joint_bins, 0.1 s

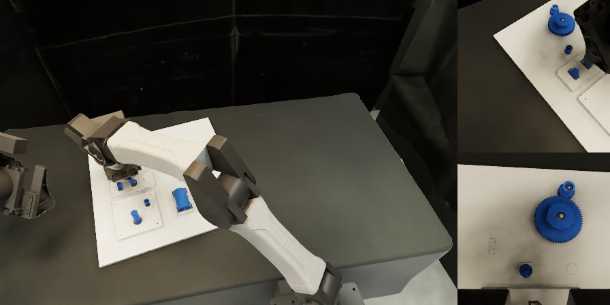R joints 50 140 128 -53 23 34, 381 139 52, 55 5 -83, 18 -98 6, 9. L joints 25 73 61 -49 32 45, 284 311 146, 59 -31 -74, -47 -88 -1, 74. Camera -123 -30 716, 63 -12 -77, -18 -98 0

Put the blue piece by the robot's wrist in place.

128 128 128 128 128 128 0 128 128 128 128 128 128 255
